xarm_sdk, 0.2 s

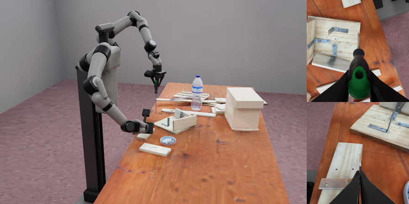R 316 -95 70, -8 90 -42, 100 9 0, 1. L 294 117 283, 0 0 -100, -95 30 0, 24. Camera 923 -1647 847, -33 88 -34, 94 35 0
right.set_servo_cartesian([315.7, -94.5, 70.1, 179.9, -65.2, 95.1])
right.set_gripper_position(12)
left.set_servo_cartesian([293.8, 117.4, 283.0, 179.9, -0.1, -107.7])
left.set_gripper_position(231)

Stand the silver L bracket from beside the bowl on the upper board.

right.set_servo_cartesian([315.1, -90.9, 66.8, 181.1, -68.7, 89.9])
right.set_gripper_position(0)
left.set_servo_cartesian([294.0, 117.1, 283.3, 179.9, -0.1, -107.6])
left.set_gripper_position(125)
